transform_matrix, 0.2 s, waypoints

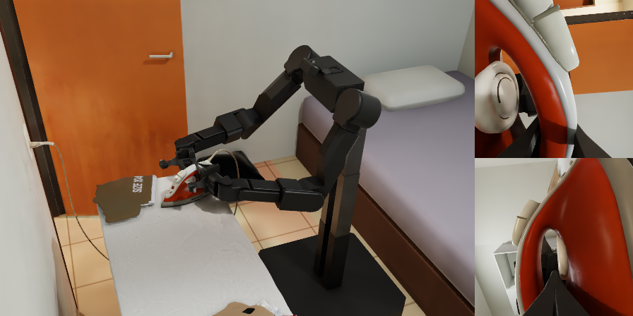R 560 -7 71, 8 100 -2, -8 -2 -100, 0. L 535 3 95, 35 -94 2, -10 -1 100, 24. Camera 918 1483 1181, -28 -77 -56, -94 34 0
right matrix: 0.994 -0.076 0.084 0.560 -0.086 -0.018 0.996 -0.007 -0.074 -0.997 -0.024 0.071; gripper: 0.000
left matrix: 0.933 -0.096 0.346 0.535 0.347 -0.014 -0.938 0.003 0.095 0.995 0.020 0.095; gripper: 0.024

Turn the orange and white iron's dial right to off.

right matrix: 0.994 -0.071 0.078 0.574 -0.080 -0.024 0.997 -0.010 -0.068 -0.997 -0.030 0.073
left matrix: 0.941 -0.070 0.330 0.528 0.329 -0.021 -0.944 -0.003 0.073 0.997 0.003 0.084; gripper: 0.000
